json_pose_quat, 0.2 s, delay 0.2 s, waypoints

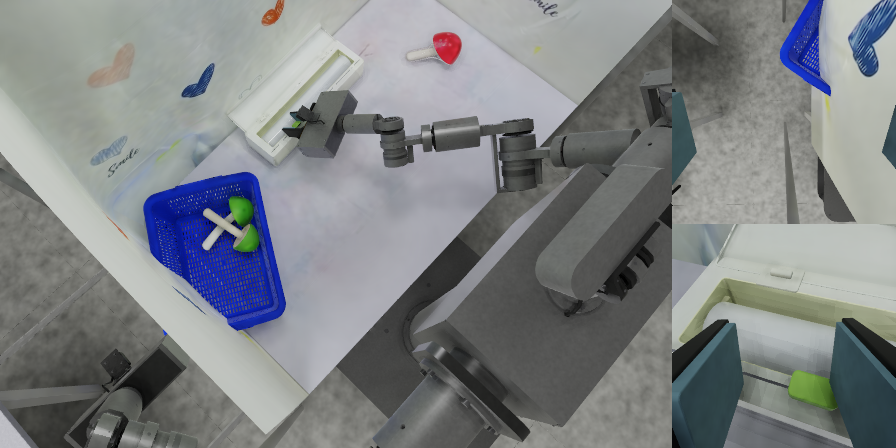R 604 -61 96, 75 33 -58, 38 -92 -3, 37. L 341 473 430, 30 -1 -95, -1 -100 1, 82. Camera 142 271 1234, 18 -19 -96, -72 -69 0
{"right": {"position": [0.604, -0.061, 0.096], "rotation": [0.104, -0.873, -0.166, -0.447], "gripper": 0.037}, "left": {"position": [0.341, 0.473, 0.430], "rotation": [0.005, 0.988, -0.005, 0.154], "gripper": 0.082}}

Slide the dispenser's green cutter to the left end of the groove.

{"right": {"position": [0.602, -0.008, 0.096], "rotation": [0.105, -0.873, -0.168, -0.447], "gripper": 0.036}}
